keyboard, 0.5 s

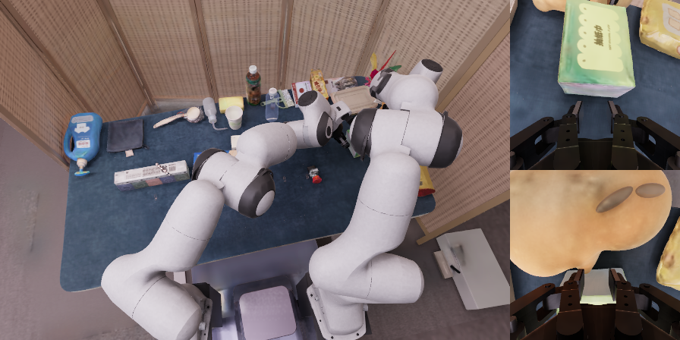R 512 1026 711, -8 100 -3, 33 0 -94, 30. L 336 1035 655, 56 83 2, 33 -21 -92, 30. Camera 1101, -2 89 46, 100 2 0

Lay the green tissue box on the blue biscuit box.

R> x1
